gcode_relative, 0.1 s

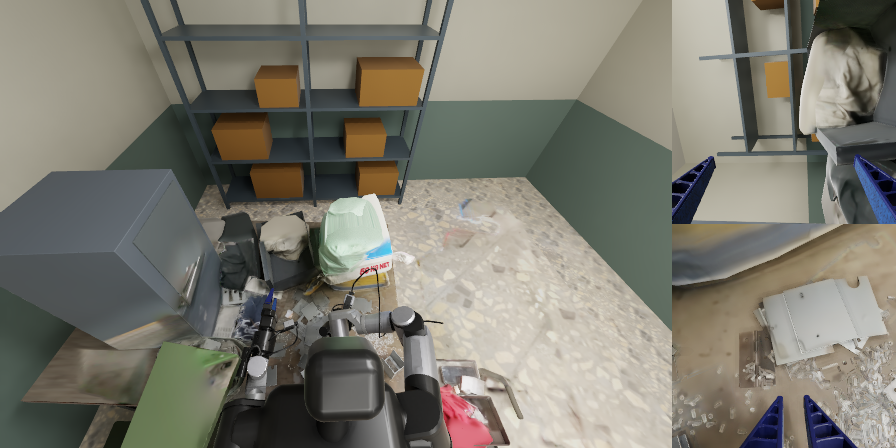R 471 -100 63, 60 -23 -77, -36 -93 -1, 16. L 486 231 245, 98 -16 8, 9 5 -99, 103. Camera -60 0 1253, 69 -4 -72, -5 -100 1

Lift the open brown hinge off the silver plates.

T1 G91 G1 X10.4 Y8.2 Z-9.3 A-0.2 B-0.2 C0.3 S16.1
T2 G91 G1 X0.0 Y0.0 Z0.0 A0.0 B0.0 C0.0 S103.1
